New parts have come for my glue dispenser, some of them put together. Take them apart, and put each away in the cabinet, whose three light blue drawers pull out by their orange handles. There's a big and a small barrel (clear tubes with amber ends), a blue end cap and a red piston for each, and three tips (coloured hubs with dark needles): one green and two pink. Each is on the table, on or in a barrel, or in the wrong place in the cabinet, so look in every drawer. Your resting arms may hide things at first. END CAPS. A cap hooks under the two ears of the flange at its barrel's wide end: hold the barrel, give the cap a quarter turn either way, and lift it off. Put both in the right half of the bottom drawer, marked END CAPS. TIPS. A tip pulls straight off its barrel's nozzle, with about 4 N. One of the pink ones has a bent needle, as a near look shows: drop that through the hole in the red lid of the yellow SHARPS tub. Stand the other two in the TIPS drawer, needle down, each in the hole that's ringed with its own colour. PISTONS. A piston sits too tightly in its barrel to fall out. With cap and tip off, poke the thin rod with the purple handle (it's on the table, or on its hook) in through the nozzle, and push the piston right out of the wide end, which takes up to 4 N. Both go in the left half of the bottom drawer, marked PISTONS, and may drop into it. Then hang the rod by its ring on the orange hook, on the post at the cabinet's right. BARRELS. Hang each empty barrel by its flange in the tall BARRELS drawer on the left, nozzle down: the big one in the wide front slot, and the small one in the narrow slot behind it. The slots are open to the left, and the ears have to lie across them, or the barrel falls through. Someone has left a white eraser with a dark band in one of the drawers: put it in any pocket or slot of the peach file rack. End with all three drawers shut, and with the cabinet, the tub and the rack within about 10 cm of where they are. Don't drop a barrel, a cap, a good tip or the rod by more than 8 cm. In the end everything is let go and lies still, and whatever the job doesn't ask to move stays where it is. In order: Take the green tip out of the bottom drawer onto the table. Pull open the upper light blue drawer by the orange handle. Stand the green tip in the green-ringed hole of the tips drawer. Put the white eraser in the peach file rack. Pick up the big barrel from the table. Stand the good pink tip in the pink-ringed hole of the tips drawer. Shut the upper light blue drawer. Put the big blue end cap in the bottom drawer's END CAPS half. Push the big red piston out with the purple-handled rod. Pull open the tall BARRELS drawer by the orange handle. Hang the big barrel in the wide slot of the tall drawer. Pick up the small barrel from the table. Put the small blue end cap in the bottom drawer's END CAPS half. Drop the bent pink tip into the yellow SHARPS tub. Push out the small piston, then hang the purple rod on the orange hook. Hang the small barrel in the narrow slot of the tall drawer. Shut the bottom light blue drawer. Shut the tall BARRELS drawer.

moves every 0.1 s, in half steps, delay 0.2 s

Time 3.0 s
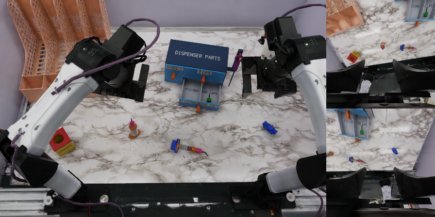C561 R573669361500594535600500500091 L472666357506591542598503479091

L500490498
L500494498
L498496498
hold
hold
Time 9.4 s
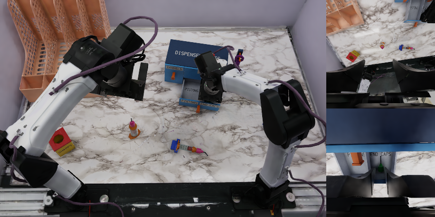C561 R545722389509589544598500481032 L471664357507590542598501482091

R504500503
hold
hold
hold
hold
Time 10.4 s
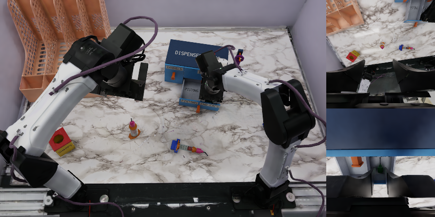C561 R546722389508589544598500482032 L471664357507590542598501482091

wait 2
R502498498500498500490
R502498498500498500490
R502498498500500500492
R500498500
hold
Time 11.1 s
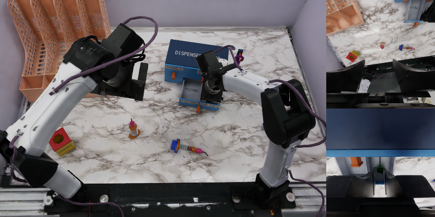C561 R546722389508590544598500482023 L471664357507590542598501482091

hold
R500496502500500500493
R500496502500500500493
R500496502500500500495
R500496500
R500496502
R500496502
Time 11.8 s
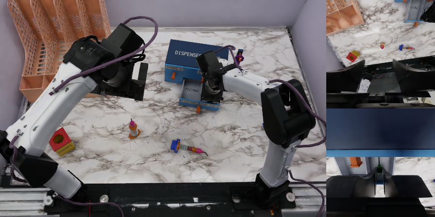C561 R546722389508590544598500483017 L471664357507590542598501482091

R500496502500500500484
R498496502500500500484
R498496502500500500485
R498496502500500500485
R500496502500500500485
R498490502
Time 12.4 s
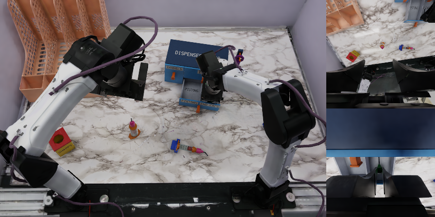C561 R546722389508590544598500483017 L471664357507590542598501482091

R498482502
R498460500
R497438495
R497430493
R497430491
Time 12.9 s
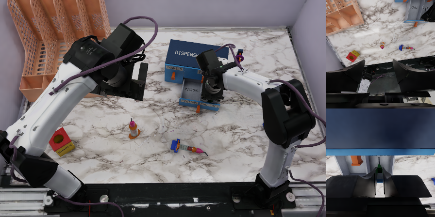C561 R546720389508590542598499483017 L471664357507590542598501482091

R498450490
R500472490
R499486492
R499488496
R496488499
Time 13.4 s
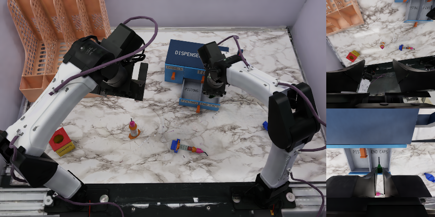C561 R546712388508590543598499483017 L471664357507590542598501482091

R496488501
R498488502506502501490
R498488502
R498490502
R498496502
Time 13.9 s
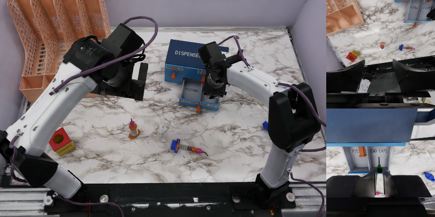C561 R546712388508590542598499482017 L471664357507590542598501482091

hold
R500506500
R502506502
R502506502
R502506500
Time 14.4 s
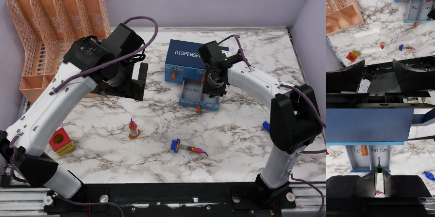C561 R546710388508589544598500482017 L471664357507590542598501482091

R500506500
R500506500
R500506498
R500506498
R500506498
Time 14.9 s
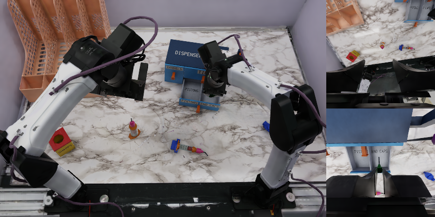C561 R546710388508589545598500482017 L471664357507590542598501482091

R501506496
R503504496498496500490
R505502495498492500490
R510496489498484500490
R512490486498476500490
R515482484498470502490
R512470486499466504490
R516468488501462504490
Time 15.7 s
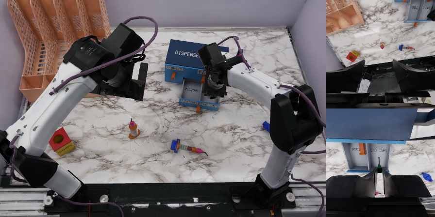C561 R547711387508590544599497488016 L471664357507590542598501482091

R518472487501460504490
R519480483499458504490
R517484482499456504490
R517486482499454506490
R517486484499452506490
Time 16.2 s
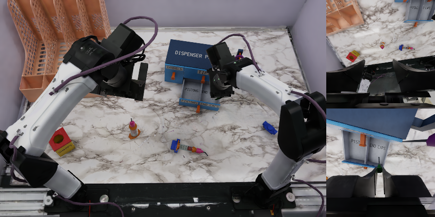C561 R550708384500590544600497507016 L471664357507590542598501482091

R515486484499450506490
R513488484501450506490
R513490480501450506490
R514492478501448506490
R513490480501448506490
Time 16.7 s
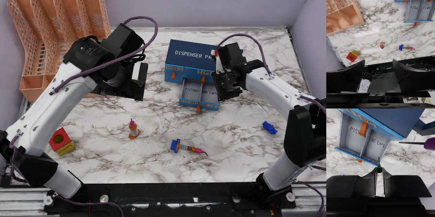C561 R554707382490591541595497531016 L471664357507590542598501482091

R513492480501446506490
R514494476499446506490
R515496470497444508490
R515498468497444508490
R513498466497444508490
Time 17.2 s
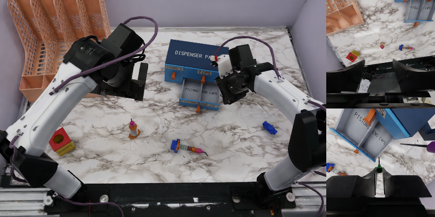C561 R558707380480590538584496554016 L471664357507590542598501482091

R512498465497446508490
R510498465497446508490
R510498465497448508490
R510500465494448509490
R510502463494448509490
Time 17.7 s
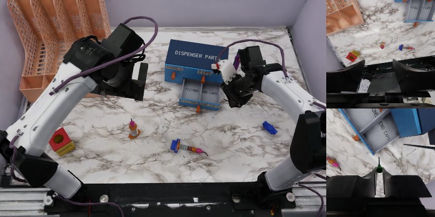C561 R562708377471591530566496575016 L471664357507590542598501482091

R510504461494448509490
R510508461494444509490
R512512459494442511490
R513522455492440511490
R513530454490438511490
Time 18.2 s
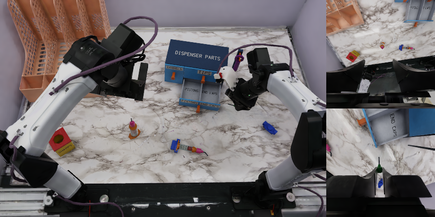C561 R566708374466592521543495590016 L471664357507590542598501482091

R505548454488442512490
R499562457488450512490
R489570464490464515490
R484570475492476515490
R481552489496486515490
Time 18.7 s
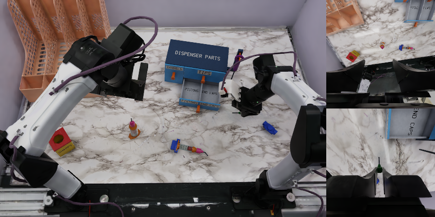C561 R570715369463593508515497599016 L471664357507590542598501482091

R482536499498492516490
R482518499500496514490
R483508495498498516490
R481506489496498515490
R482504487494498515490
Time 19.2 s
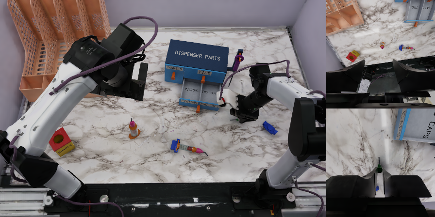C561 R570724368463593505507498600016 L471664357507590542598501482091

R482504485494498515520
R482504483494498515520
R484504483492498513518
R490502488494500511500
R493500493495500507500
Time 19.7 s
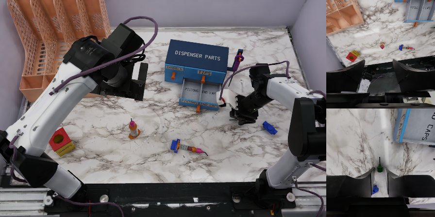C561 R569724368460591505507498600034 L471664357507590542598501482091

R497498493
R499498496
R500492498
R502486500
R506464503
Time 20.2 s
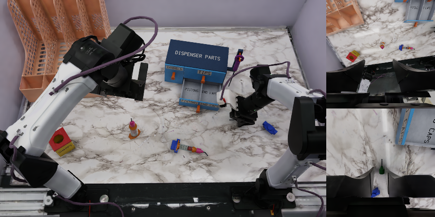C561 R568724366456590503507500600035 L471664357507590542598501482091

R507444507
R508432511507500497500
R508430513509500497500
R507444509509500497500
R507460507507500497500
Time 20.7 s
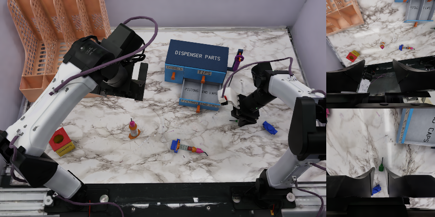C561 R568720366456590500507503600035 L471664357507590542598501482091

R505474507507500497500
R505478509509500497500
R504478515509500497500
R506478515510500498500
R504478515509500497500
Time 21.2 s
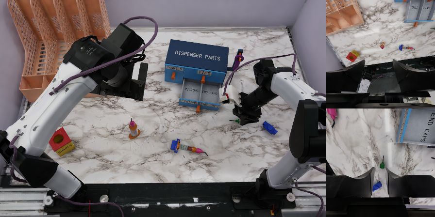C561 R568717365456590499506504600035 L471664357507590542598501482091

R504484511509500497500
R503492507
R504500503
R504504501
R504506501
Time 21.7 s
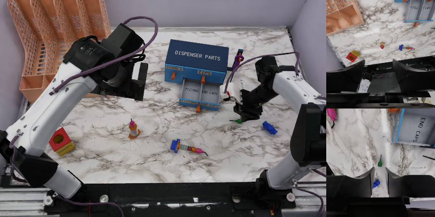C561 R569714366456590503506500600035 L471664357507590542598501482091

R504504501
R504504501
R502504500
R502504500
R500504500
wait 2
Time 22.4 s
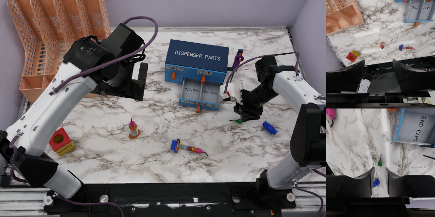C561 R569714366457590503506499600035 L471664357507590542598501482091

R500504498496506499500 L515510508502500498460
R501504496494510499500 L529518519507500497460
R503504494490518498500 L552532530512500498460
R504504490488524498500 L568538543519500497481
R504504490486528496500 L579542551523498496486
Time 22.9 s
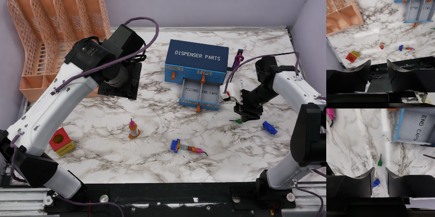C561 R569714366457590503508500600035 L473666357507590543598501481050

R504504488485530496500 L584548560523496494495
R502504488485530496500 L585550564525494494500
R502504488485530496500 L587548566525494494500
R500504490488522498500 L567532553521494495500
R500504490488524498500 L567530553521494493500
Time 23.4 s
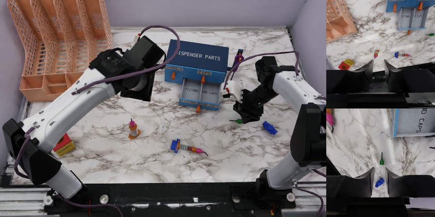C561 R570714365460591503522506597035 L485674363510585551598502479034

R500504490486524498500 L567534553523494494500
R500504490485526496500 L578542555525494494500
R499504492488522496500 L564538544519494497500
R500502490488522496500 L568538547519494495500
R499502492488524496500 L567536549521494493500
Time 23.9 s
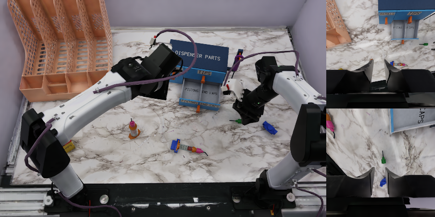C561 R571714364462592503534511593035 L497681371512579560598501479034

R500502490486526496500 L576540555525494494500
R497500491488520496500 L562536542521496495500
R497500491488522496500 L564538542521496495500
R497500491488522496500 L566536547521496493500
R496500489486526496500 L578536555525496494500
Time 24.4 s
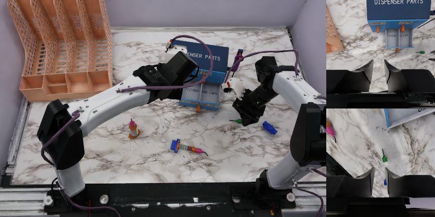C561 R572715363464593503545515588035 L508688377513573567598501479034

R495500491488520498500 L564534542521496495500
R495500491488520498500 L566530543521496495500
R494500489488522496500 L571518548526496492500
R496500489486526496500 L582520555530496491500
R495500491488520496500 L570514545523498494500
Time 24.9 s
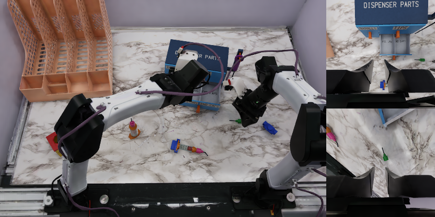C561 R572715362466594503556517581035 L518696383514567573598502480034

R493500491488522496500 L574512546525498494500
R494500489486524496500 L577502551528498492500
R494500489486526496500 L582500555530498489500
R494498487485530494500 L575506548528500492500
R494498487485534494500 L563508538523500494500
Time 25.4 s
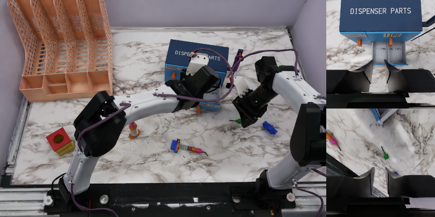C561 R573715361468595503566520572035 L529703390515559579598501481034

R492498487483538493500 L546494529519498495500
R492498489483540493500 L535482524515498494500
R492498489483540491500 L524476516513498494500
R494498489483540491500 L520478513511498496500
R494498489483542491500 L519484511509498497500
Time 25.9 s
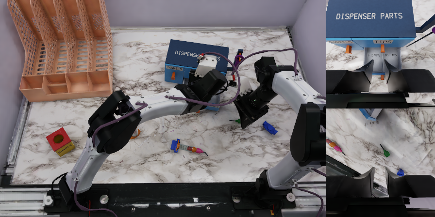C561 R573715359472596502579522557035 L536707394516553583598501480034

R493498491483544491500 L517486509509500497500
R491498491485546492500 L515488506506500499500
R491498493485546490500 L510496504
R491498493485546490500 L504502501
R491496493485546490500
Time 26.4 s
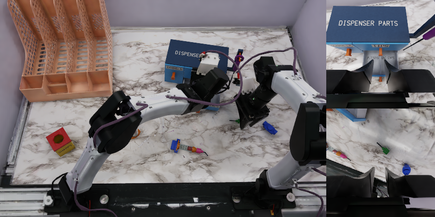C561 R573715358476597501591522534035 L538705395517549585598500481034

R491496493485548490500 L498504500
R491496494485550490500
R491498494488550488500
R492498497488552488500
R492498499488554488500
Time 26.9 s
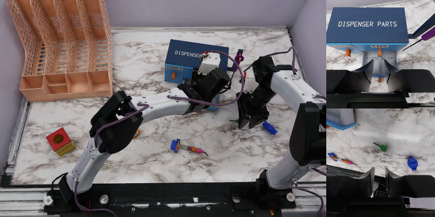C561 R573714357481598500598519508035 L538705396516549586598501481034

R492498499488556488500
R492500501488558486500
R492500501488560486500
R491500503488560486500
R493500503490560484500
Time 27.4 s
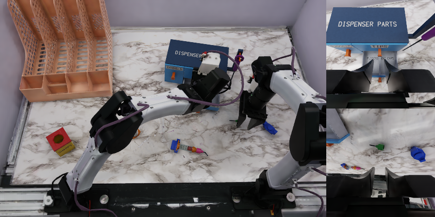C561 R572714357486599500596513476035 L538705396516549586598501481034

R495500505490562484500
R495500505492562485500
R499502508492562485500
R499502508493562483500
R500502510495562483500
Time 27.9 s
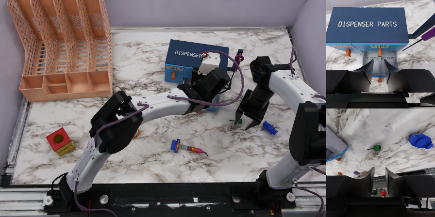C561 R571714357492600499583506445035 L538705396516549586598501481034

R500502510495562483500
R502502510495562483500
R504502511497562481500
R506502511497560481500
R506504511497560481500
